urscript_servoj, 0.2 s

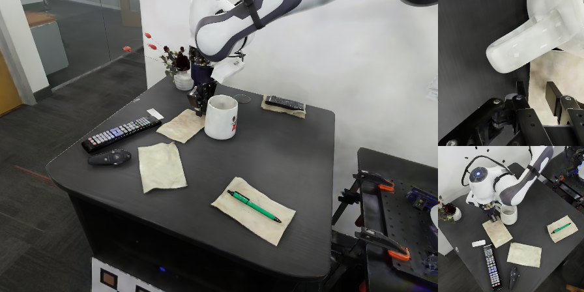R joints -15 54 3 -75 -4 128 -2, 719 -165 22, -3 1 -100, 18 98 0, 30. Camera 444 525 481, 22 -74 -63, -93 -35 9
servoj([-0.2651, 0.9392, 0.0489, -1.3047, -0.0628, 2.2313, -0.0302])
rq_move(169)

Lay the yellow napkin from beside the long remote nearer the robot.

servoj([-0.2655, 0.9470, 0.0469, -1.3065, -0.0616, 2.2623, -0.0230])
rq_move(167)
